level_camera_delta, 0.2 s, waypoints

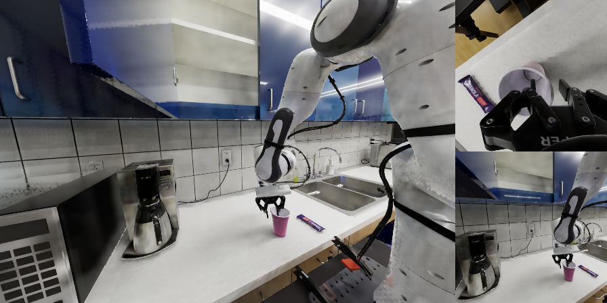R 204 395 572, 16 99 -2, -98 16 14, 45. Camera 497, 0 13 99, 100 4 0

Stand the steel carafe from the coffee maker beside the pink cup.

R501496501500500500499
